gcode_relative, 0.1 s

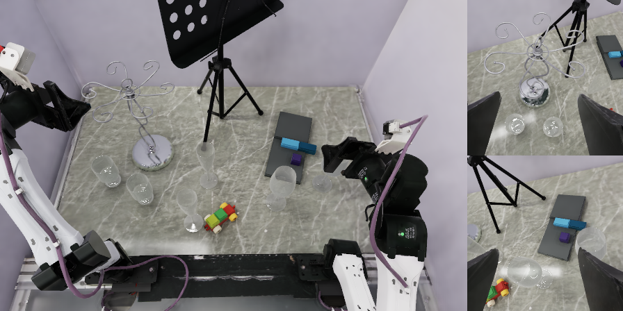R 206 -275 359, 97 13 -20, 7 -95 -29, 90. L 270 343 463, 87 -43 -26, -42 -90 9, 90. Camera -180 5 966, 52 -3 -85, -2 -100 2

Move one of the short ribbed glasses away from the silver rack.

T2 G91 G1 X0.7 Y3.0 Z-0.2 A0.4 B-0.1 C0.2 S90.2
